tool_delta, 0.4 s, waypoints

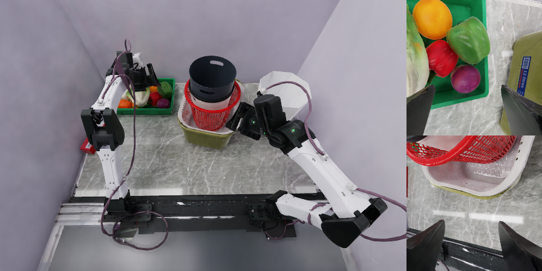R 137 585 390, -34 64 69, 87 50 -3, 73. L -252 688 702, 31 68 67, 92 -39 -3, 89. Camera 864, 2 86 51, 100 -2 0

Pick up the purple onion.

R502431474530487497511 L480507506496489494500
